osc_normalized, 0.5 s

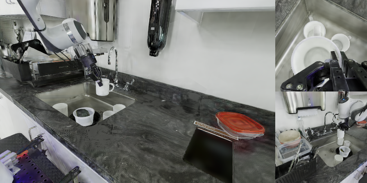R 528 97 103, 20 -43 -88, -88 -48 3, 9. Camera 16 -456 360, 80 48 -37, 54 -84 8

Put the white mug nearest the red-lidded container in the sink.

[0.069, 0.323, -0.149, -0.004, 0.010, 0.081, 1.00]
